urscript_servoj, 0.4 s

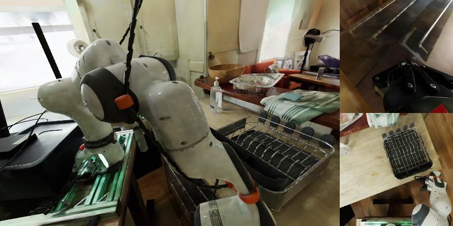R joints -44 68 1 -94 55 120 -79, 458 -213 -149, 26 74 -62, 9 62 78, 1. Camera 282 -537 497, 6 90 -44, 99 -11 -11
servoj([-0.7756, 1.1807, 0.0223, -1.6473, 0.9635, 2.0975, -1.3743])
rq_move(253)

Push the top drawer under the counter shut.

servoj([-0.8052, 1.1545, -0.0126, -1.6932, 0.9537, 2.0743, -1.4180])
rq_move(139)
